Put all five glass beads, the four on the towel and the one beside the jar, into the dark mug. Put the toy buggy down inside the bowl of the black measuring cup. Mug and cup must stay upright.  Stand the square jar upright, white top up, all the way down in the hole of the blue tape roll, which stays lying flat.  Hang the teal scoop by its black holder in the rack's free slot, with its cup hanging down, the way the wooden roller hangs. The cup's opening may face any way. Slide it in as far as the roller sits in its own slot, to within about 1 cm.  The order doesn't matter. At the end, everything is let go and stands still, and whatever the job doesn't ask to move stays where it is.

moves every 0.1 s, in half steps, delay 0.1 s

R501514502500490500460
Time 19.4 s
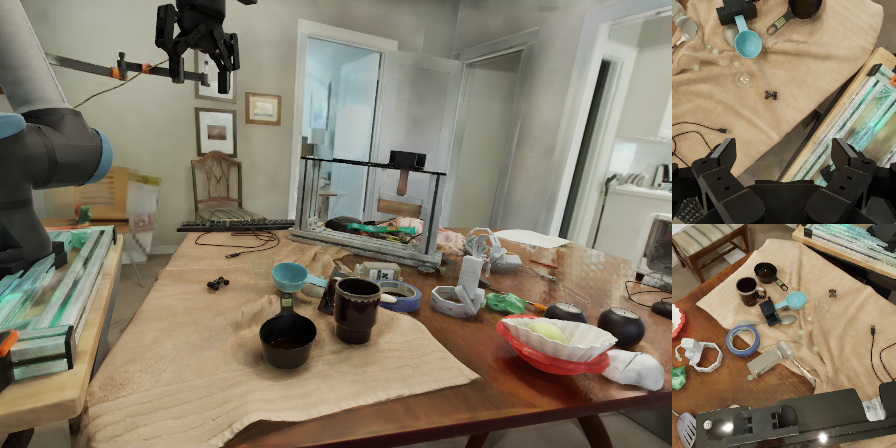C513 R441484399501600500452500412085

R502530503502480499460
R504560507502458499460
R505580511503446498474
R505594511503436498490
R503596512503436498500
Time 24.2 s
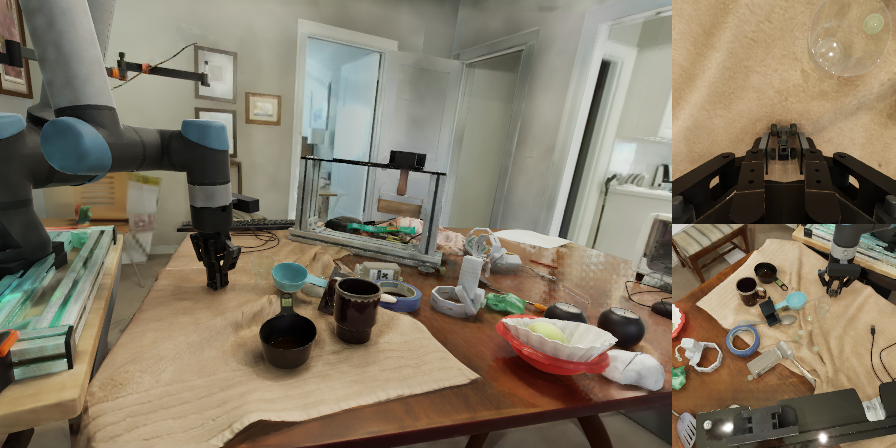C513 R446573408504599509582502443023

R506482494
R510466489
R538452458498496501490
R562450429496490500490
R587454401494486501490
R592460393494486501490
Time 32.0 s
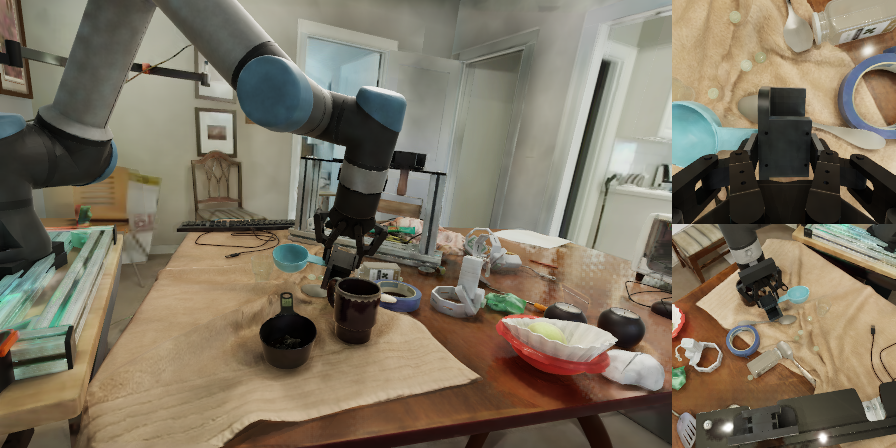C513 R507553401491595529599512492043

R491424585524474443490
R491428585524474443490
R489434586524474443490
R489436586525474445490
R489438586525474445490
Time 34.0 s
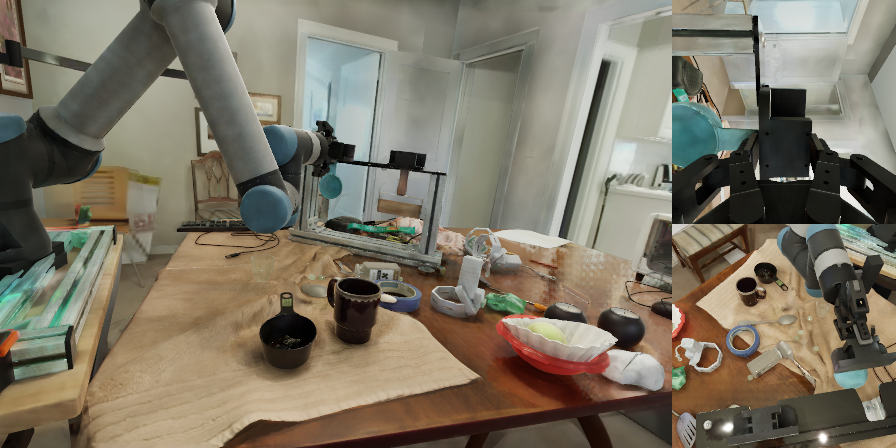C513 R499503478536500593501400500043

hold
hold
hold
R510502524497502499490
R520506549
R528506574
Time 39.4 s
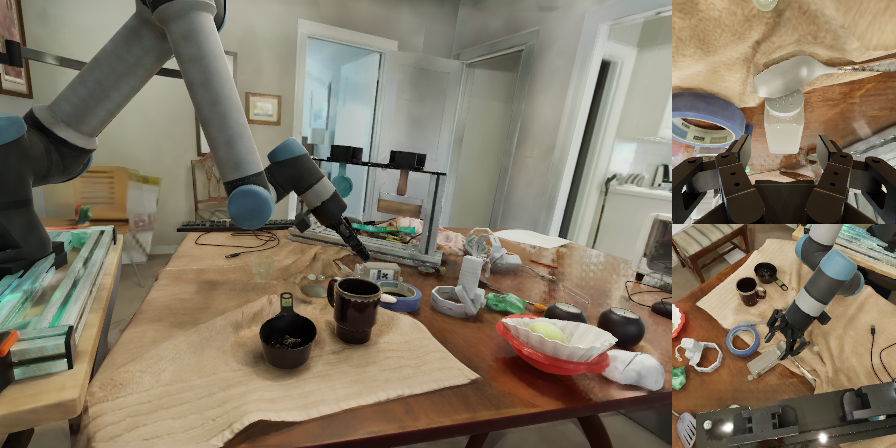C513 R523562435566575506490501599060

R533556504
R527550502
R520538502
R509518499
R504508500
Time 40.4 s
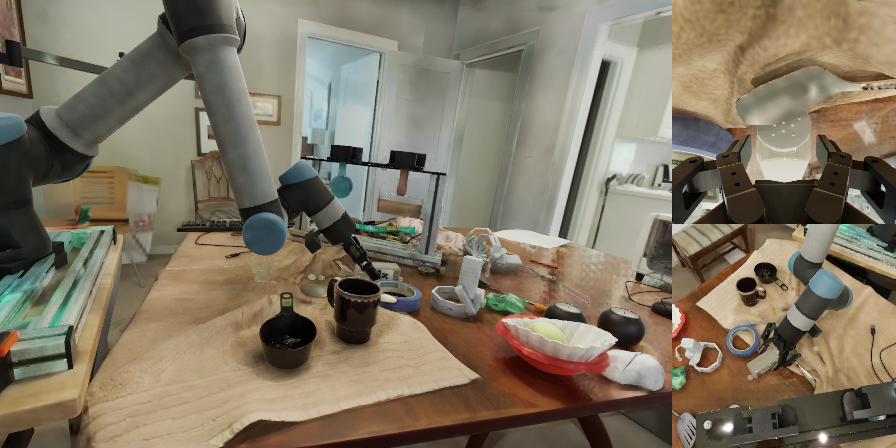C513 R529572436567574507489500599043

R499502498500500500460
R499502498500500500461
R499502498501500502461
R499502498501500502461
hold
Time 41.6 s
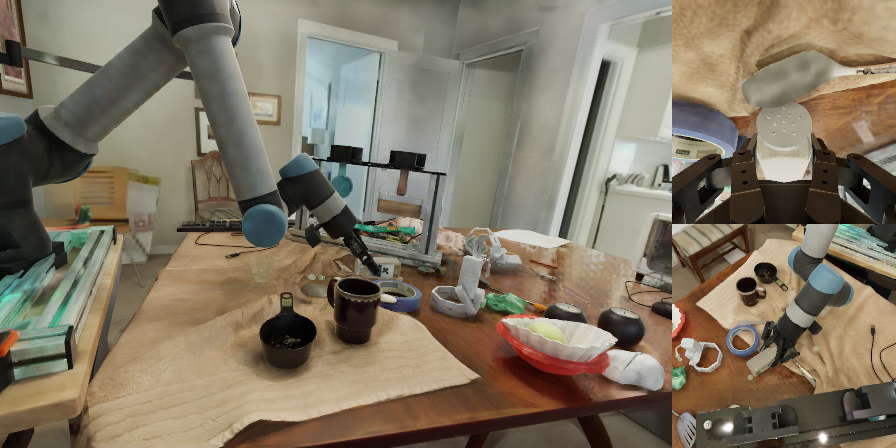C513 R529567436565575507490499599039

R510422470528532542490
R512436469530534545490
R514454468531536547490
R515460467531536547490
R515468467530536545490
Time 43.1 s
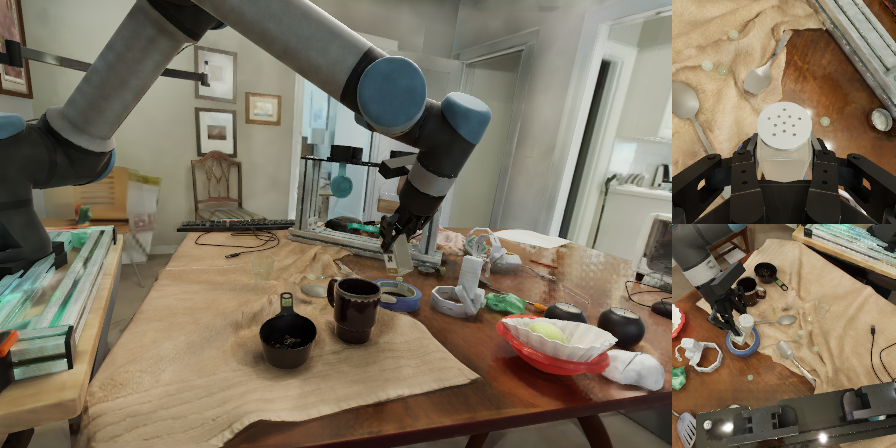C513 R534548415481583552582484555039

R515508470525532541490
R511520479518524529490
R511526487511516519490
R507520496505506509490
R505508497
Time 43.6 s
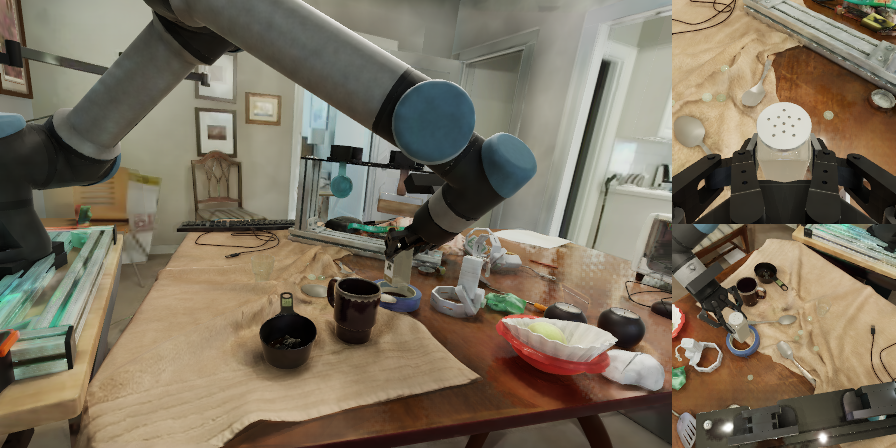C513 R536552410473567569593500537039

hold
R503498501
R503498501
R503498501
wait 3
R503512501499500498490
R503528501
R501540502
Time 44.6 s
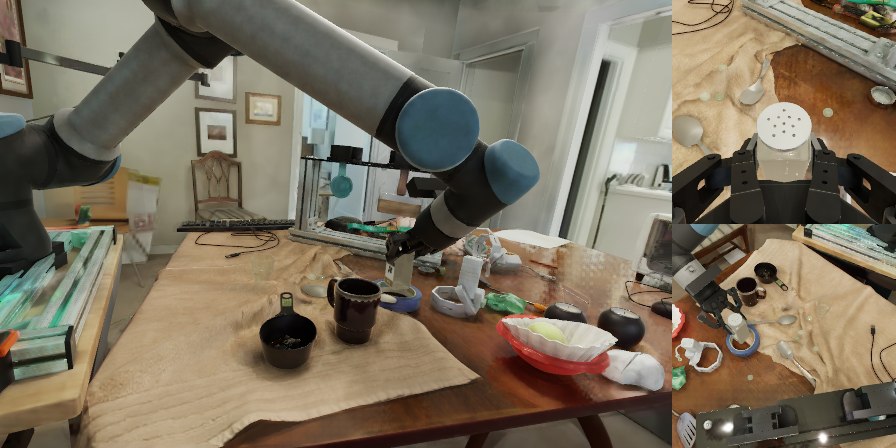C513 R537554410473567569593500536039

R498540501499500498490
R497534502
R497532502
R497520502
R497512502
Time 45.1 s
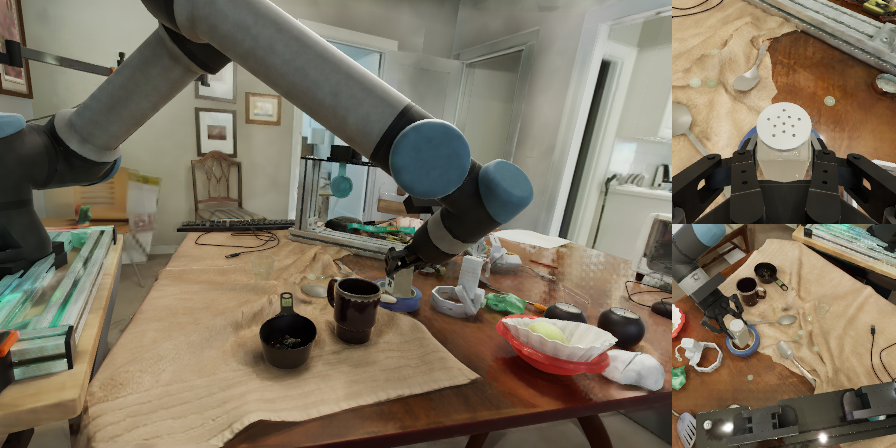C513 R538561410474568569593499536039

R497504502
R497504502
R497504502
R497504502
R497504499
hold
R497502499499500503521
R498502501499500503521
R498502501500500500521
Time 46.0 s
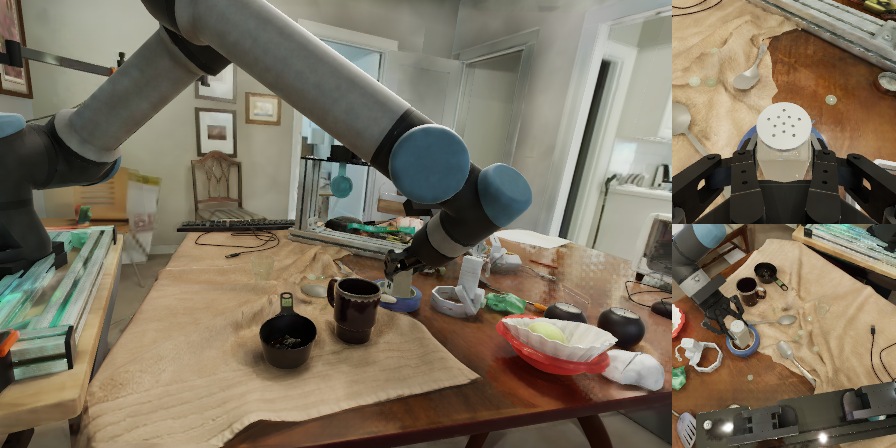C513 R537562410474568569593500536042

R500502500500500500515
hold
R502496499
hold
hold
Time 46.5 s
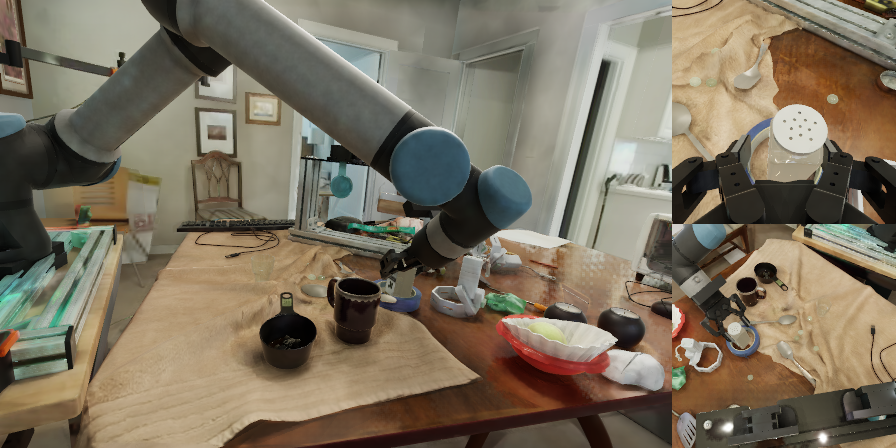C513 R537562410473568569593500536060

R501476495
R504454491
R509408480
R513378476498500497500
R517362482491500494500
R516370492485498490500
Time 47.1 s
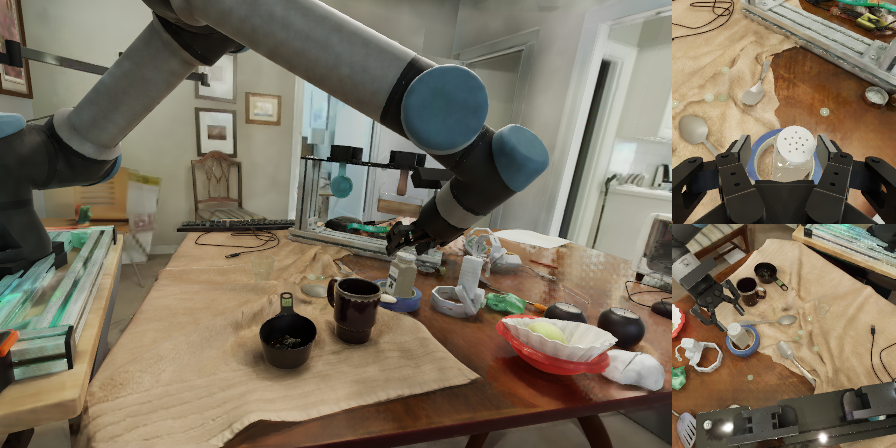C513 R539543407474569568593500536060

R518406517474498488500
R518436534466498486500
R517494567454498481500
R516528584447498478500
R513570599443498476500
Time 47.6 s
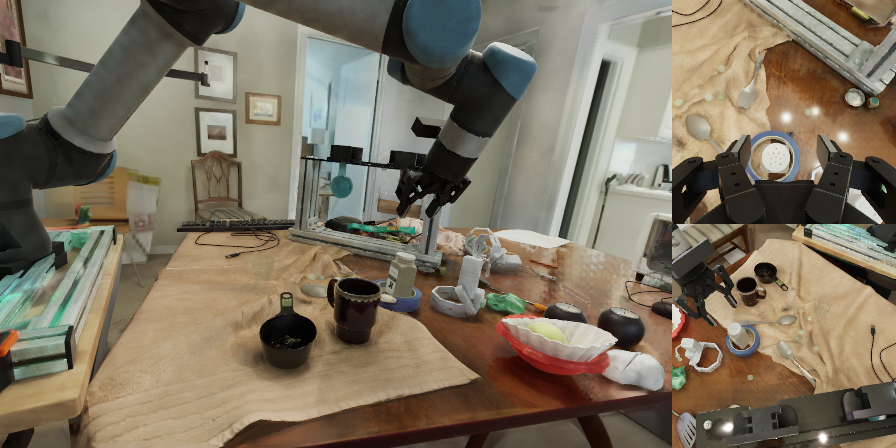C513 R543534417483588544592499538060

R513582599444498478500
R512602593448498480500
R511610587454498481500
R506616564466498486500
R503612547475498489500
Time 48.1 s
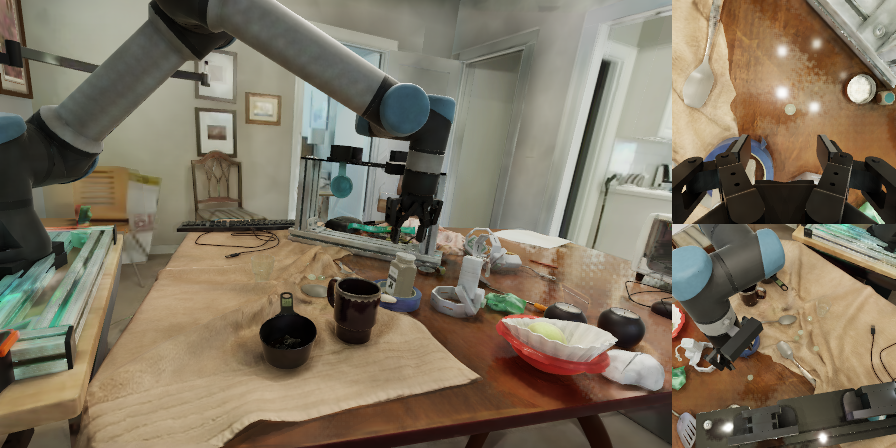C513 R546553435497600509592499540060

R500588523486500497500
R498566513492500498500
R497534502
R498518501
R498506501
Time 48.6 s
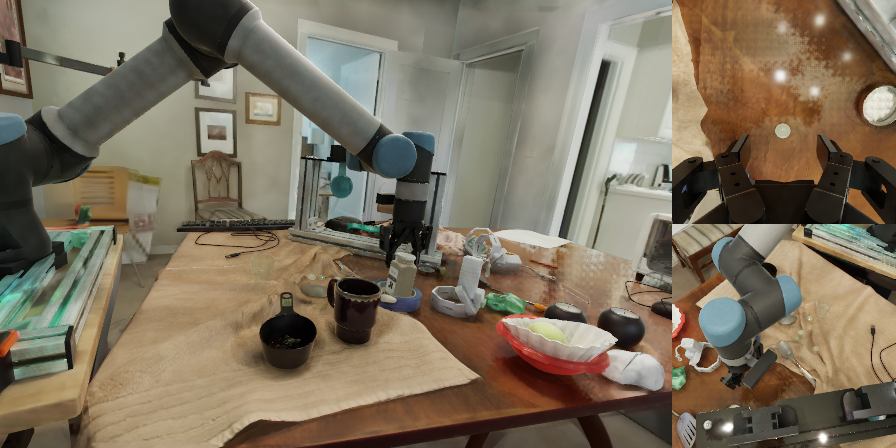C513 R546568440501600500591499540060

R498504501
R498504501
R498504501
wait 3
R500518500501502502469
R498534501501502502469
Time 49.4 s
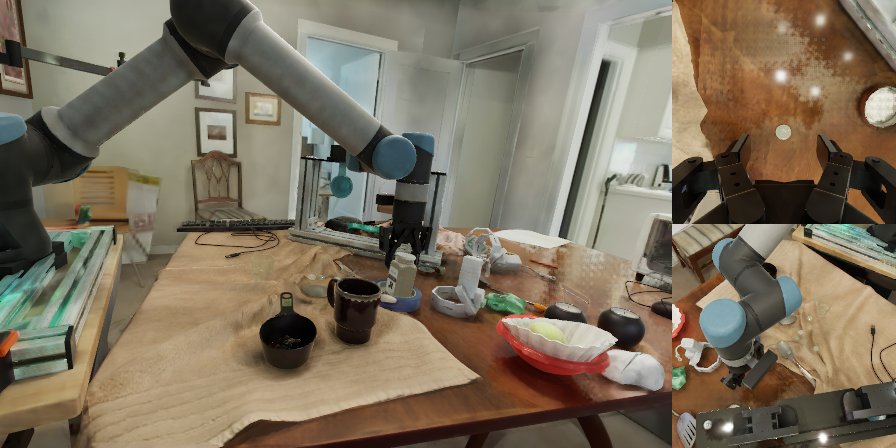C513 R546569440500600500592500540059

R500538500501502502471
R500528500500500500486
R502514499
R502504499
hold
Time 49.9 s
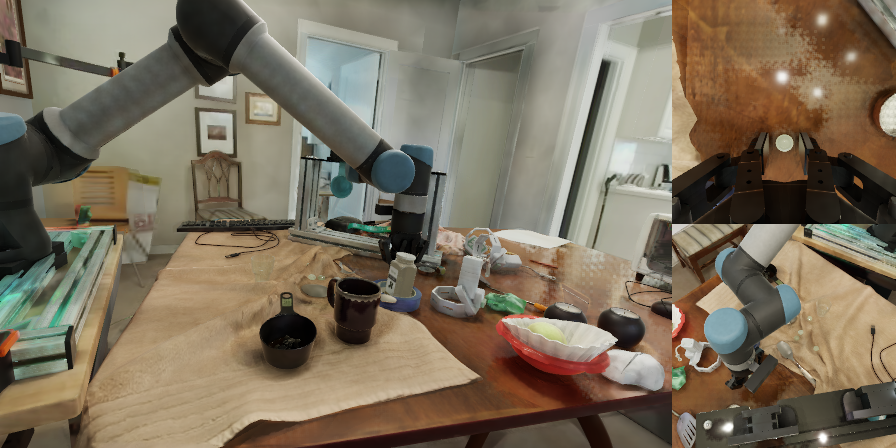C513 R546575440500600500592500540029

hold
R502500499500500500471
R502498499500500500471
R502498499500500500472
R499500498500500500486
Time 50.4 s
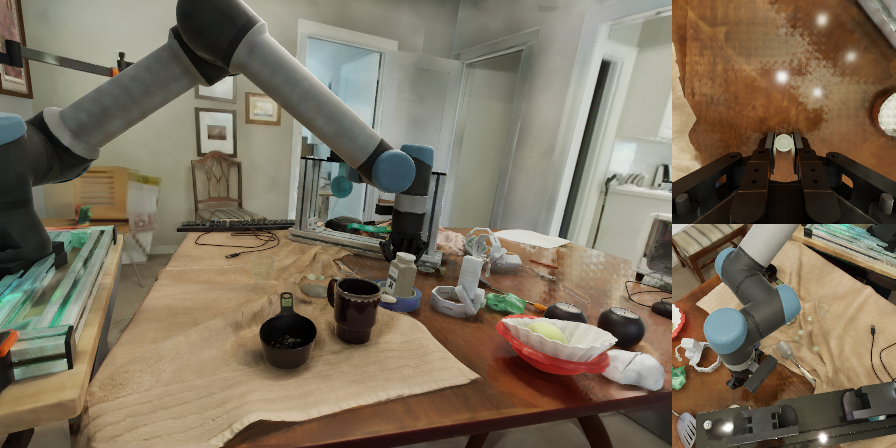C513 R546575440500600500592500540015

R499500498500500500485
R500498500500500500485
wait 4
R499472498
R499444498
R494396487502498499490
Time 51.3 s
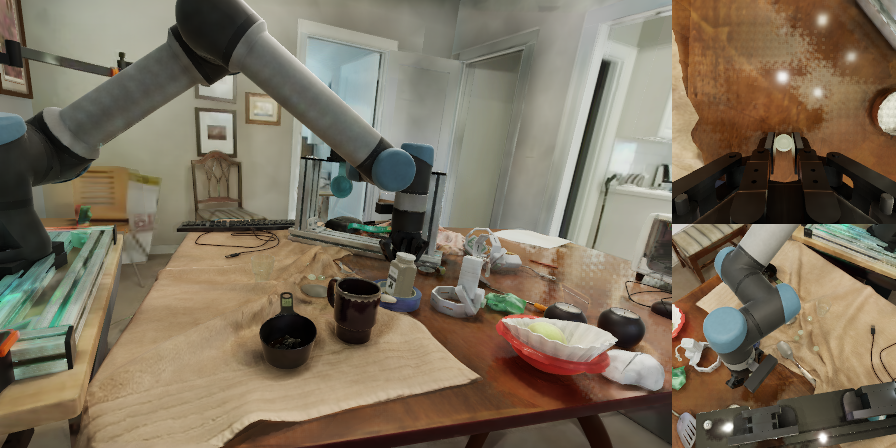C513 R545573440499600500592501540015

R490366476502494499490
R475358443502486499490
R463372420500478500490
R446414388500470500490
R438446371500466500490
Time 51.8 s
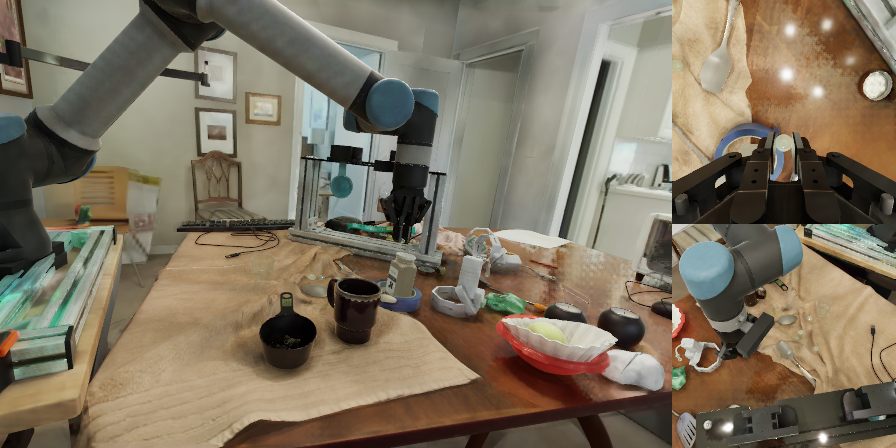C513 R540546429499600500588501548015

R431486359500464500490
R433502358499464498490
R434518360501464497490
R434520360501464497490
R437524370500466500490
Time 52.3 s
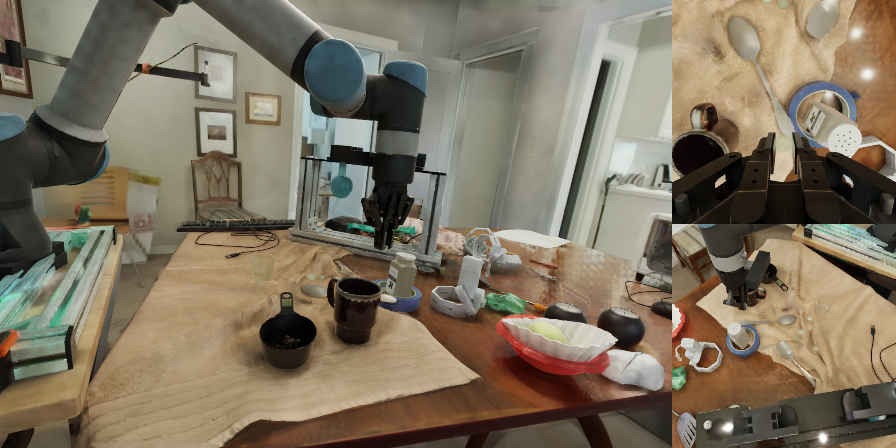C513 R525545397499600500571500571015

R440524377500468500490
R458522411500478500490
R472518438499484498490
R489508474499492498490
R495502489
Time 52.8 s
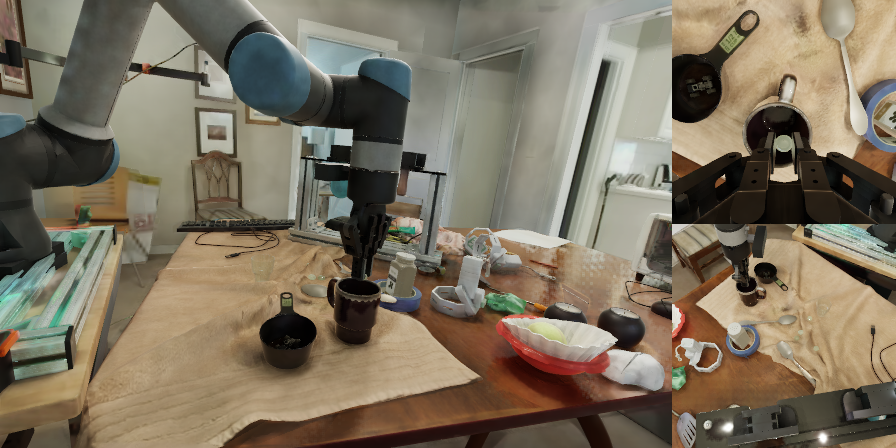C513 R514550375499600500556500583015

hold
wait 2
R500512500
R500526500
R500540500
R498542501
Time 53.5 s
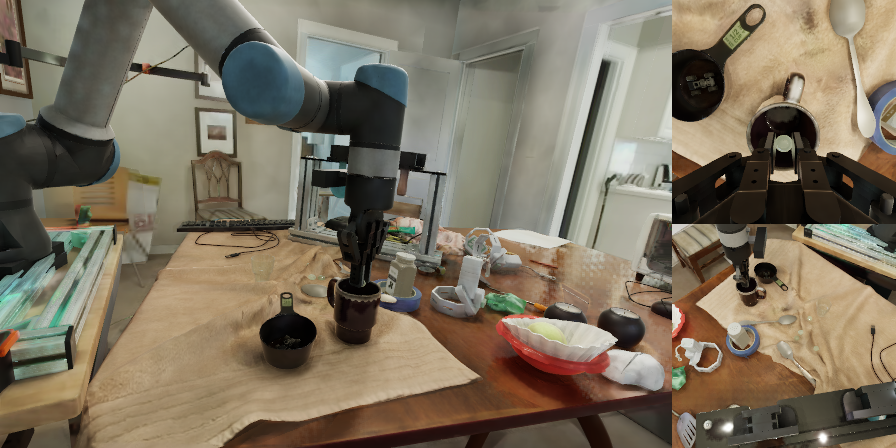C513 R514553375500600500555500583015

R498538501
R498532501
R498520501
R498512501
R498506501
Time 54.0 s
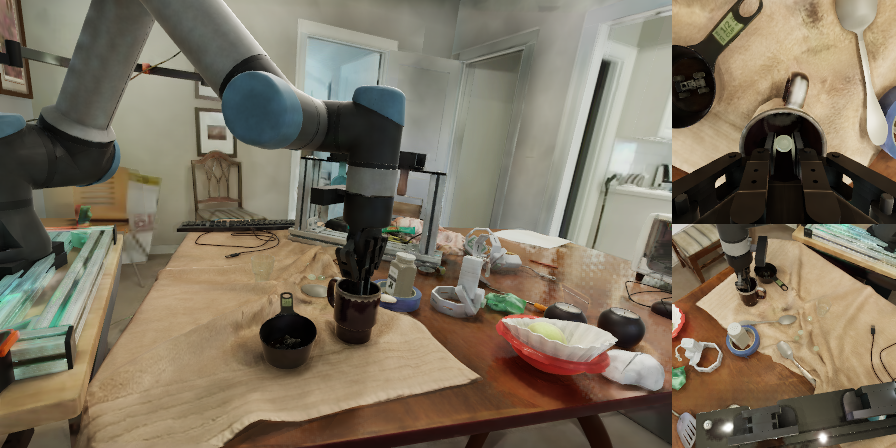C513 R514559375500600500555500583015

R498506501
R498506501
R498506501
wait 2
R500500500500500500514
R500500500500500500506
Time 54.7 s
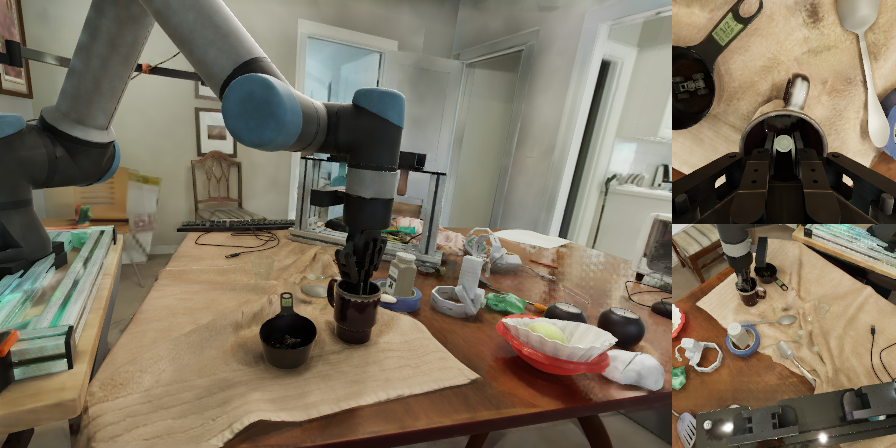C513 R514560375500600500555500583015

R500500500500500500506
hold
hold
hold
hold
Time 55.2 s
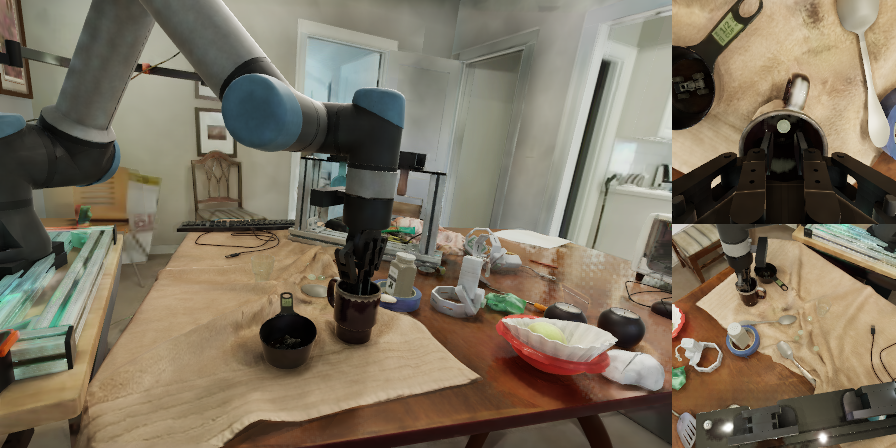C513 R514560375500600500555500583021

R500476500
R500452500
R497438514502496503500
R495442526501492506500
R481466572506478517500
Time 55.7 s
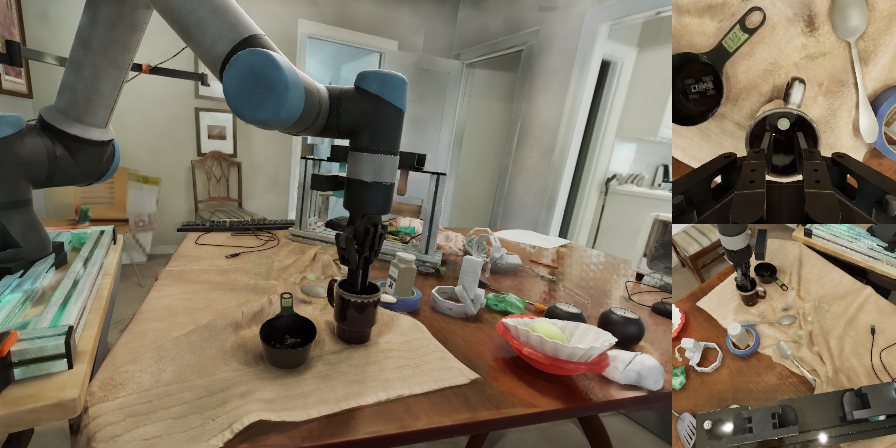C513 R513553376498600501554501584021

R470484612508468528500
R459506641513458537500
R460516646511458538500
R457530645513456537500
R458536647511458538500
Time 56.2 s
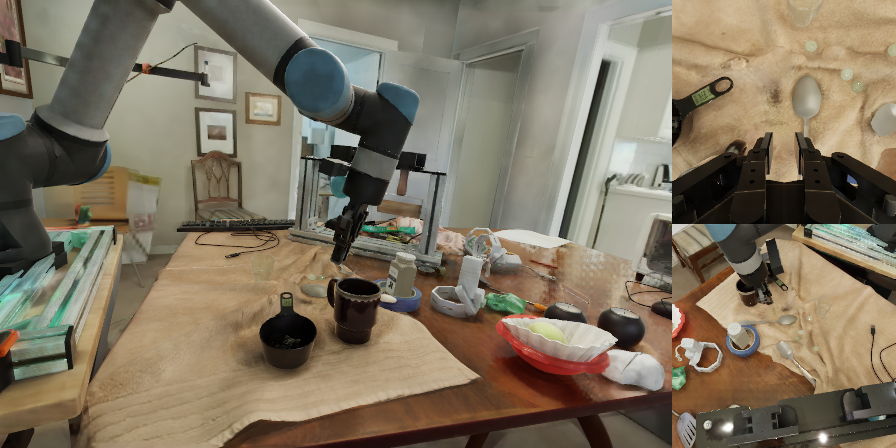C513 R505553402472596504529504596021

R460544632511460533500
R467550618509466530500
R478550576507478519500
R490546546505488511500
R499526514
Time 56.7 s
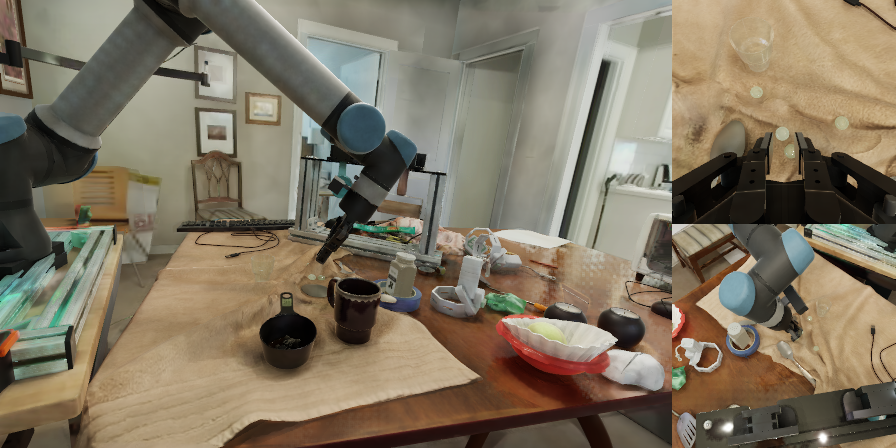C513 R497563428450587501503500600021

R502510508
R504498502
hold
hold
hold
hold
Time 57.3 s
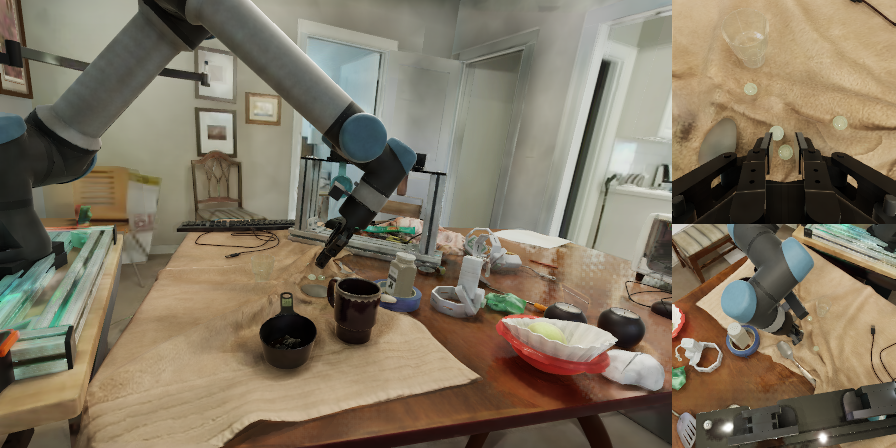C513 R497566429450586501501500600021

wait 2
R498516501
R498532501
R498536501
R498528501
R497514495
R497510490
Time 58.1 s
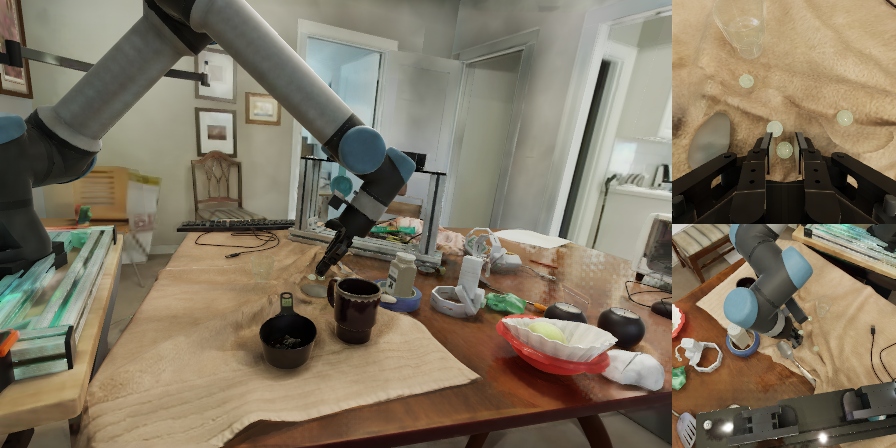C513 R497571429450586501501500600021

R496504486
R498502485
R498500489
R500500493
R500498496
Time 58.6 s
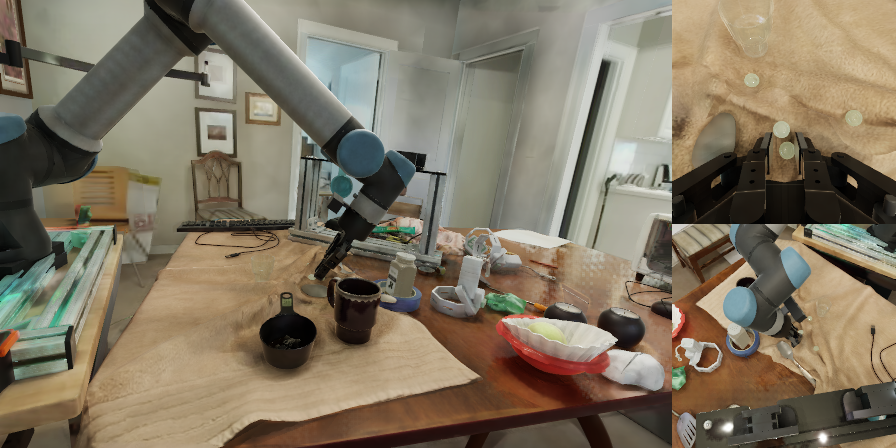C513 R497572428449586501501500600021

R500498496
R500498496
R500498496
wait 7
R500500504499498498500
R501500509
R500502507
R500506504
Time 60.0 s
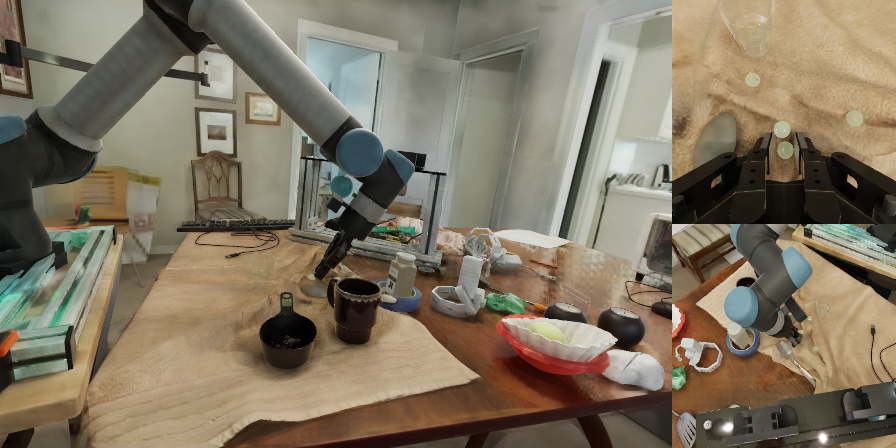C513 R497572428450587500500500600021

R499506503
R499504503
hold
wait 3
R499502503500500500495
R498500501500500500495
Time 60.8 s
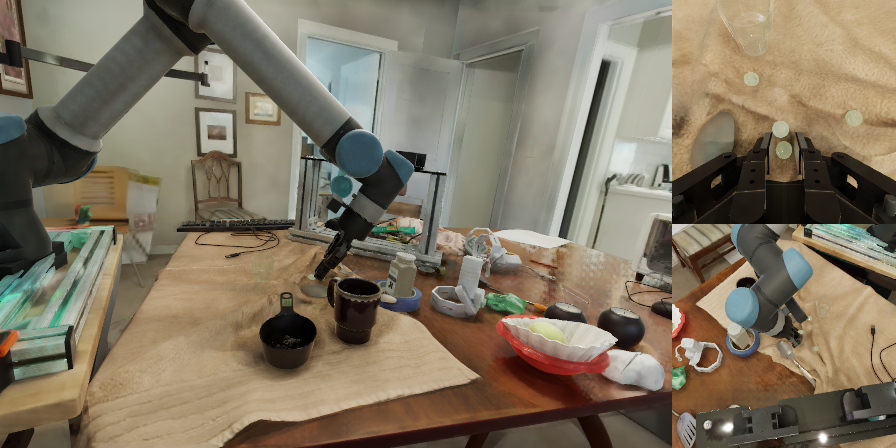C513 R497572428450587500500500600021

R500500500500500500495
hold
R500484500
R500466500
R500442500
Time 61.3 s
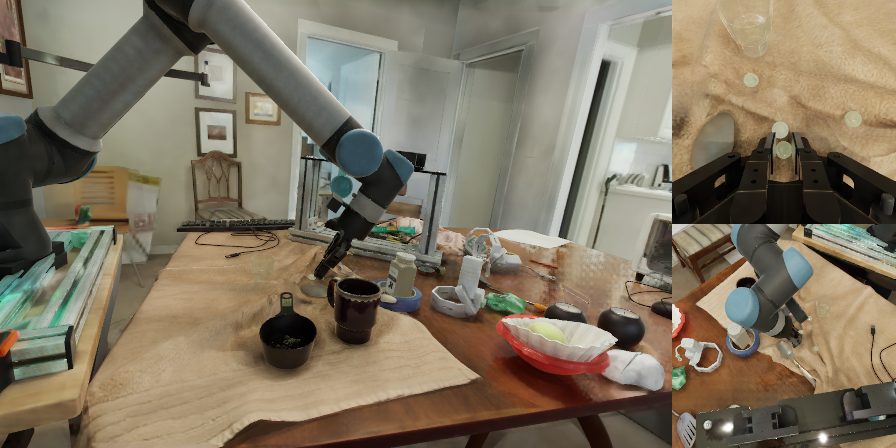C513 R496571428450587500500500600016

R503426501
R503434501
R503450501
R503474501
R503484501
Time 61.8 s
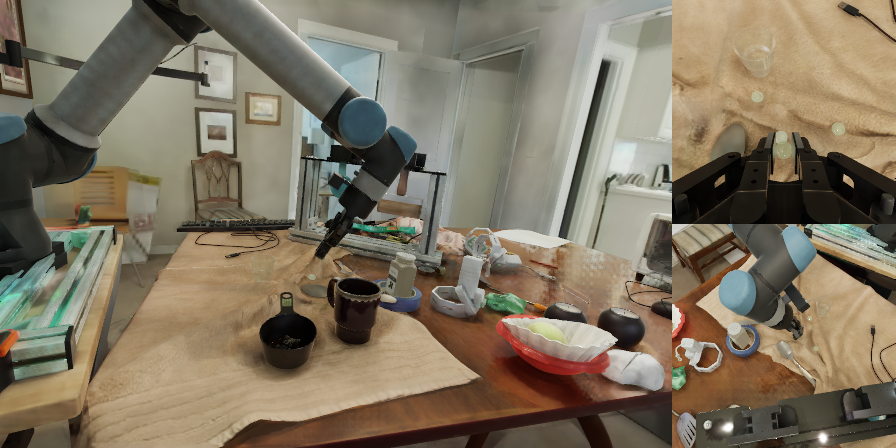C513 R496559428450586500500500600016

R503494501
R503494501
R503494501
R503494501
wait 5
R502488492501498497500
R503476486
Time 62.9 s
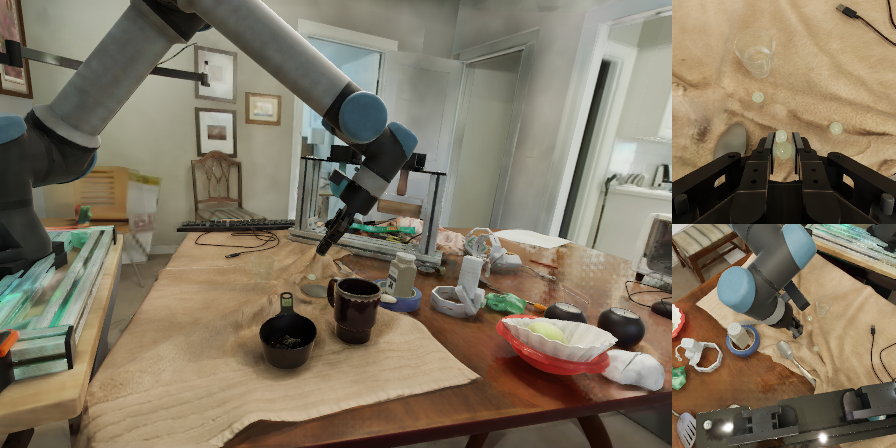C513 R497558428450587500500500600016

R517468443502490485500
R531468404503484475500
R542470365506478464500
R544472356508476463500
R545476351507476461500
